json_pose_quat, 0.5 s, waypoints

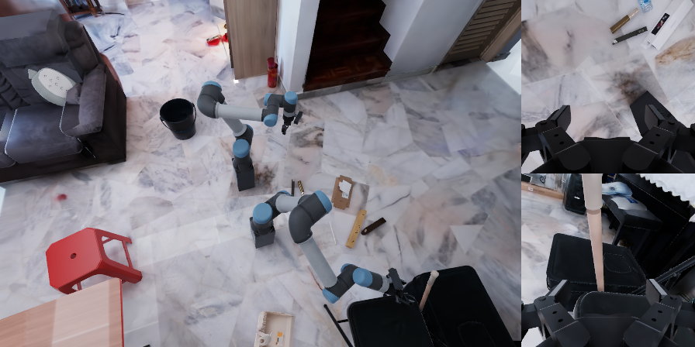R 539 -875 596, 80 -44 -40, -32 -88 35, 85. L 327 247 600, 0 1 -100, -68 -73 0, 85. Camera -175 -786 1945, 15 48 -86, 96 -29 0
{"right": {"position": [0.539, -0.875, 0.596], "rotation": [0.236, 0.837, -0.050, 0.492], "gripper": 0.085}, "left": {"position": [0.327, 0.247, 0.600], "rotation": [0.003, -0.930, 0.367, 0.001], "gripper": 0.085}}

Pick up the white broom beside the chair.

{"right": {"position": [0.632, -0.901, 0.548], "rotation": [0.244, 0.816, -0.076, 0.519]}, "left": {"position": [0.349, 0.148, 0.565], "rotation": [-0.117, -0.863, 0.491, -0.040]}}
